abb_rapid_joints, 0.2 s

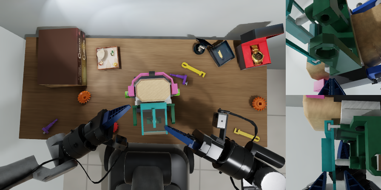R joints 29 -22 -3 -134 -110 59 -89, 232 -49 300, 44 90 3, 7 0 -100, 21. L joints -18 67 -73 -114 -133 55 43, 289 74 282, 54 -80 26, 54 9 -84, 0. Camera 292 5 858, 6 4 -100, 1 -100 -4
T_ROB_R: MoveAbsJ [29.0,-21.7,-2.9,-133.9,-109.9,59.3,-88.9], vmax, fine, tool0;
T_ROB_R: g_MoveTo 21.3;
T_ROB_L: MoveAbsJ [-17.8,67.3,-73.2,-113.9,-133.5,54.6,43.2], vmax, fine, tool0;
T_ROB_L: g_MoveTo 0.0;

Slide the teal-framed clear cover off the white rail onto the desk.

T_ROB_R: MoveAbsJ [28.5,-21.5,-2.3,-133.9,-109.6,59.1,-88.7], vmax, fine, tool0;
T_ROB_R: g_MoveTo 20.8;
T_ROB_L: MoveAbsJ [-18.2,66.6,-73.0,-114.0,-133.1,53.8,43.6], vmax, fine, tool0;
